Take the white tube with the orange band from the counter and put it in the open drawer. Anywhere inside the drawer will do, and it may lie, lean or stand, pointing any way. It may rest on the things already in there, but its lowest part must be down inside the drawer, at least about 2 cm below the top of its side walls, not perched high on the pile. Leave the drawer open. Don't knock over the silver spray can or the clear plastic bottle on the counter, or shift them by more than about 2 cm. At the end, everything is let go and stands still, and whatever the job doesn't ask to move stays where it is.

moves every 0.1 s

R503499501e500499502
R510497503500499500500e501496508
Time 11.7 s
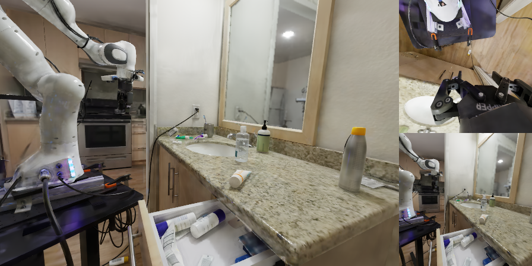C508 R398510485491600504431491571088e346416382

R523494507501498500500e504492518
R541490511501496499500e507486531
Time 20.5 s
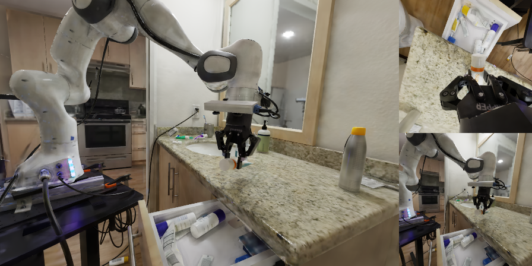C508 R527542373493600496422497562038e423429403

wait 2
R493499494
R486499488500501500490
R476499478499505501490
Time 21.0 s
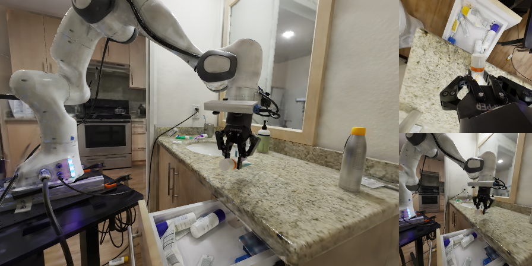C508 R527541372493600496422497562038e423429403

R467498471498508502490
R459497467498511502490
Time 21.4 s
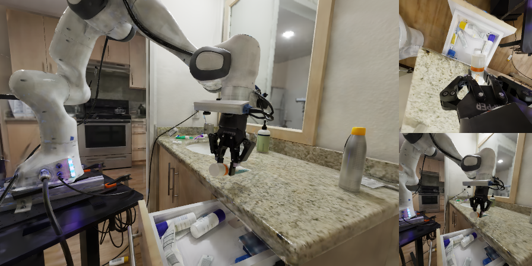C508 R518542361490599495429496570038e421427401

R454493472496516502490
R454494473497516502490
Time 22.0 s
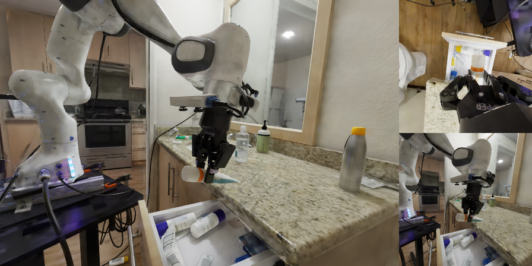C508 R502542346483598492447498585038e416424399

R460514478497514502490
R470526486498511501490
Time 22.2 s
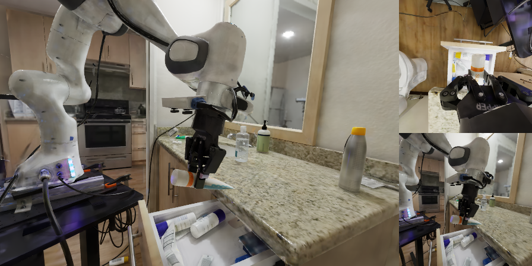C508 R497544343480598492452497588038e416424398

R480536491498507500490
R491544497499505499490
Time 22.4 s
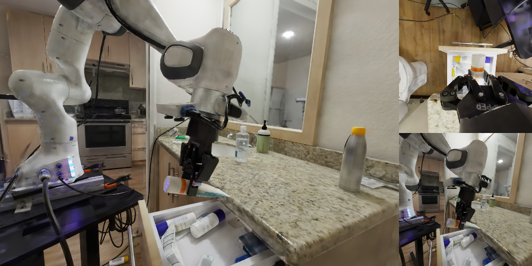C508 R494548341479598492455497589038e417424397

R498550500499503499490
R502552502
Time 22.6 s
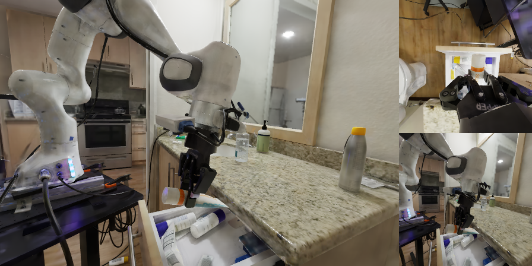C508 R494555341479597492455498589038e419427397

R505552504
R509550506500502497490
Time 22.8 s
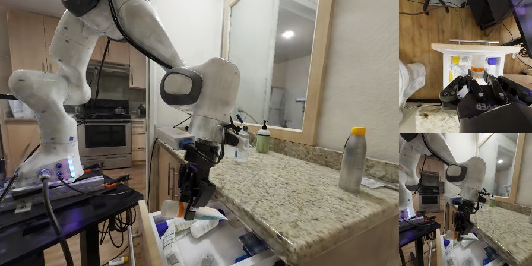C508 R494562341478597491455498589038e423430396

R513549507500502497490
R514544507501503497490
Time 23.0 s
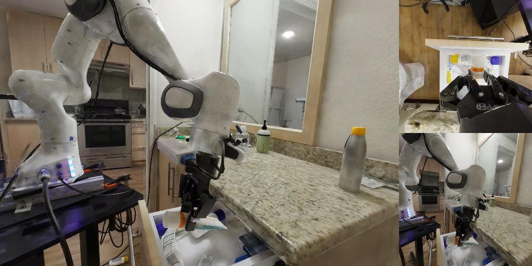C508 R494567342478597490455499589038e425432396

R514541506501503497490
R512533505501503497490
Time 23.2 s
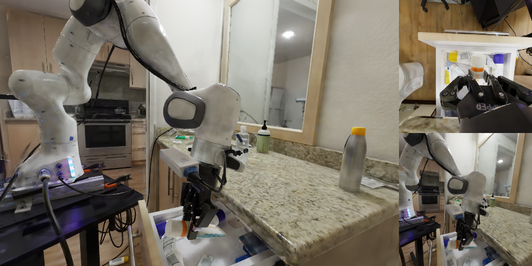C508 R496575343478597490454499589038e429437395

R510526503501503497490
R508516502502503497490
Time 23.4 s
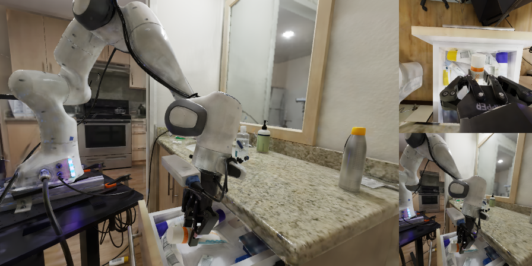C508 R497578343478597490454499589038e431439395

R506508502502504497490
R505504502502504496514
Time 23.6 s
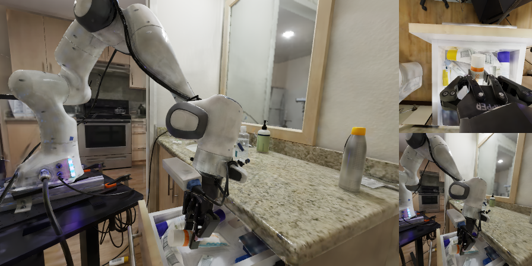C508 R497579343478597490454499589038e431440395

R504502503502503496513
R503495503502503497513
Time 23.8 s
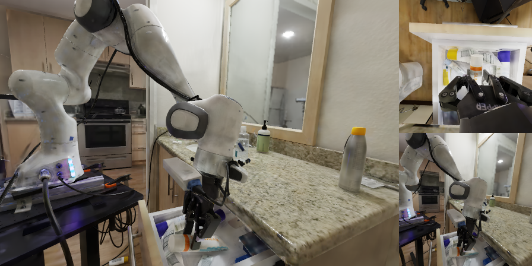C508 R498579343478597490455499589047e431440395

R503488503502503497507
R501469502502503497500
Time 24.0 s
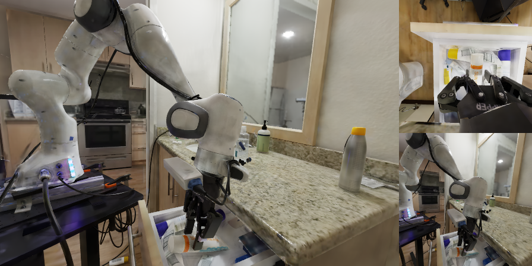C508 R499578343479597490455500589051e431440395

R498452503502503498500
R493433503502502499537
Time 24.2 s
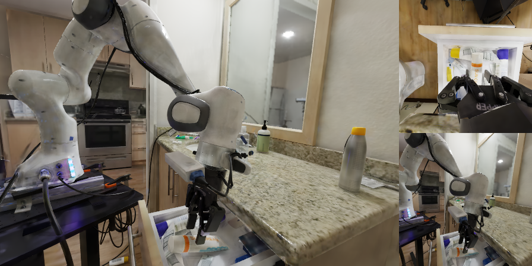C508 R500573342480598490456500590052e429437395

R488421503502502499537
R483416501501501500534
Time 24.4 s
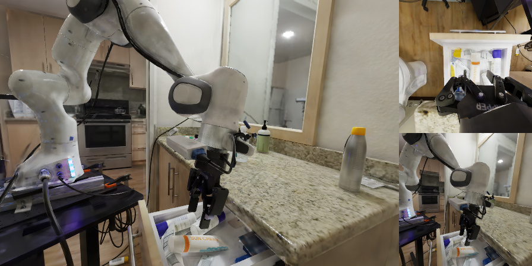C508 R501562342481598491457500590067e425432396

R477416500501500500525
R477442501501499501517
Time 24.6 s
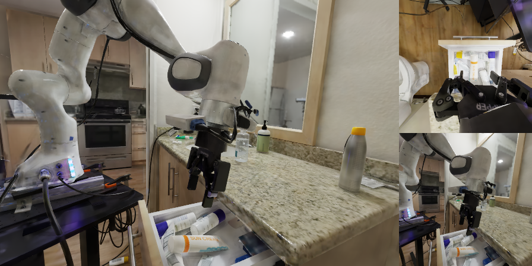C508 R500549341482598492458500591084e420427397

R479467503501499501508
R481490504
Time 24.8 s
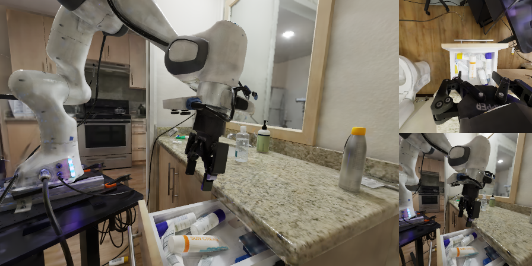C508 R499543341482598493459499591088e416424397

R484502503
R486505502500498502500
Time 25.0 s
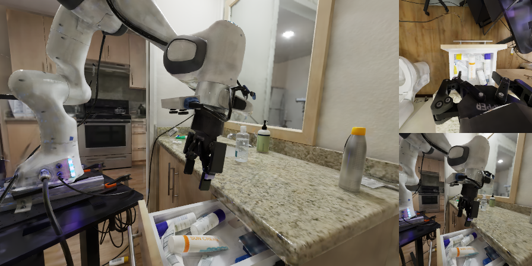C508 R498543342482598493459499591088e416424398

R488503501
R491500501
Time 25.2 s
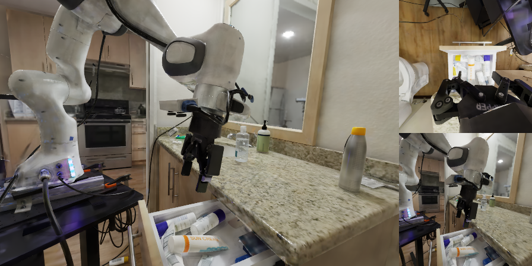C508 R496545342480598493458498591088e416424398

R495498501
R498497501
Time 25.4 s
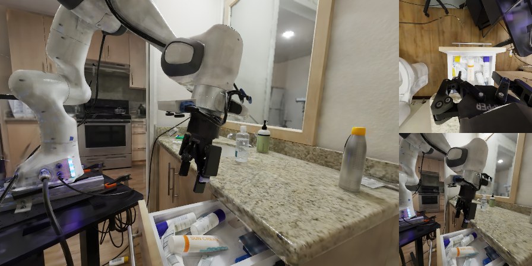C508 R495545342480598493458498591088e415423398

R500497501
R501498500
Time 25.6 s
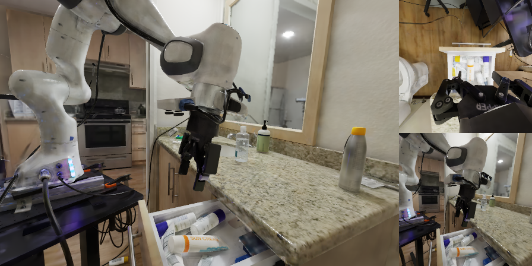C508 R495544342480598493457498590088e415423398

hold
hold
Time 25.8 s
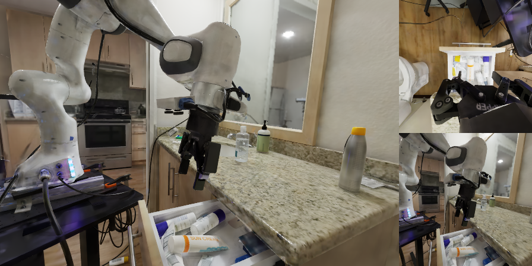C508 R495543342481598492457499590088e414422398

R501502499
R501502499
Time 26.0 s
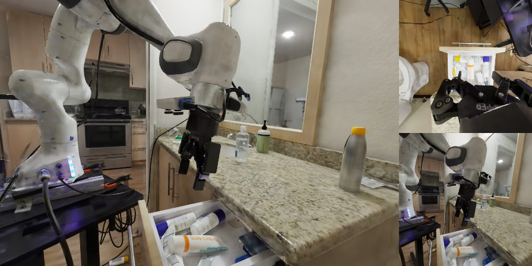C508 R495544342481598492457499590088e414422398

hold
hold
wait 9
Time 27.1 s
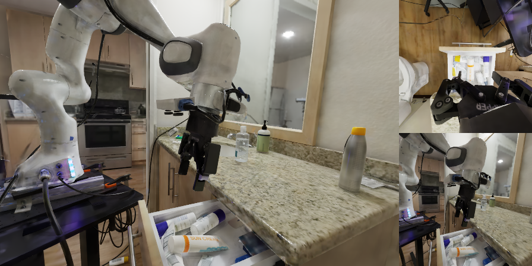C508 R495544342481598492457499590088e414423398

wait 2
R502499499
R502499499
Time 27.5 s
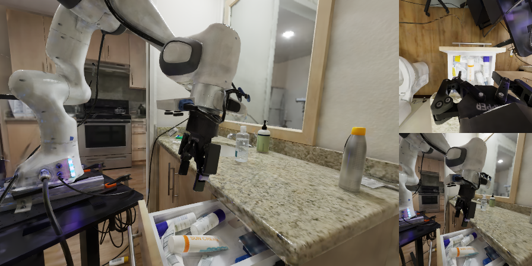C508 R495544342481598492457499590088e415423398

hold
hold
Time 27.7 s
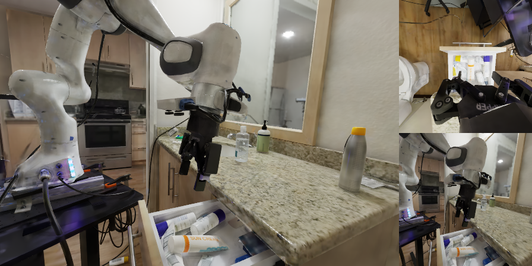C508 R495544342481598492457499590088e415423398

hold
hold
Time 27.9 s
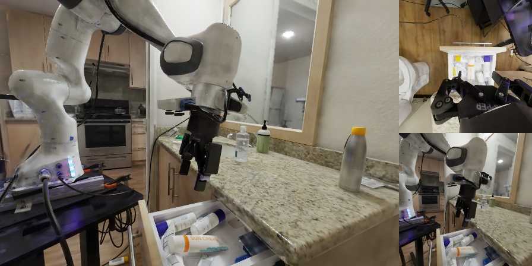C508 R495544342481598492457499590088e415423398

hold
hold
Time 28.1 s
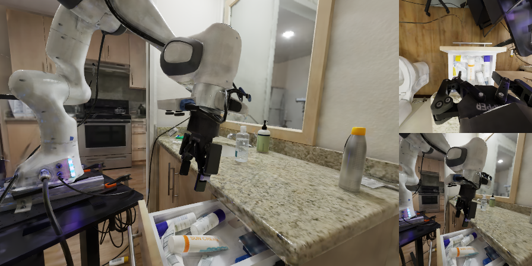C508 R495544342481598492457499590088e415423398

hold
hold
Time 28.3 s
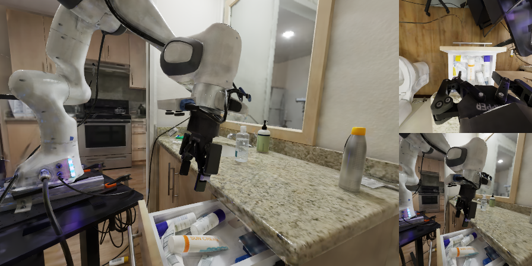C508 R495544342481598492457499590088e415423398

hold
